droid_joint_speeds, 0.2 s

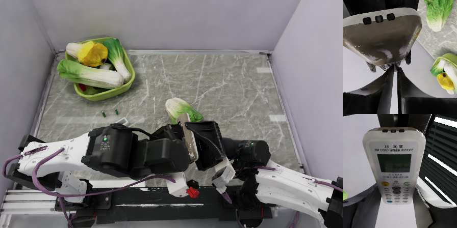R joints 55 45 20 63 -37 -63, 87 -43 397, -15 86 49, 9 -49 87, 49. L joints -96 89 116 -79 -34 73, 91 -24 404, 52 -57 -64, -17 67 -73, 9. Camera -186 11 961, 51 -3 -86, -2 -100 3

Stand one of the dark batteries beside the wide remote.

[0.00, -0.03, 0.00, -0.03, 0.00, 0.00, 0.93, -0.13, 0.18, 0.14, -0.21, -0.36, -0.31, 0.98]
